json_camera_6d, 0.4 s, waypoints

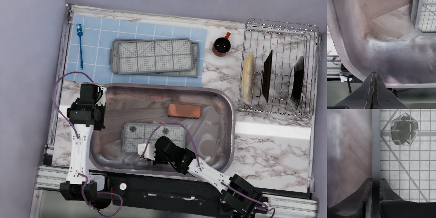R -43 191 1453, -71 6 70, 6 -99 14, 7. L -249 64 1307, 2 7 100, 100 7 -2, 0. Camera 1505, 0 -14 -99
{"right": {"position": [-0.043, 0.191, 1.453], "rotation": [-0.703, -0.141, -0.697, 0.056, -0.988, 0.144], "gripper": 0.007}, "left": {"position": [-0.249, 0.064, 1.307], "rotation": [0.069, -0.995, 0.067, 0.997, 0.067, -0.025], "gripper": 0.000}}

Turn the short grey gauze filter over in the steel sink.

{"right": {"position": [-0.044, 0.194, 1.467], "rotation": [-0.709, -0.151, -0.689, 0.058, -0.986, 0.157], "gripper": 0.000}, "left": {"position": [-0.249, 0.064, 1.308], "rotation": [0.069, -0.995, 0.068, 0.997, 0.067, -0.025], "gripper": 0.000}}
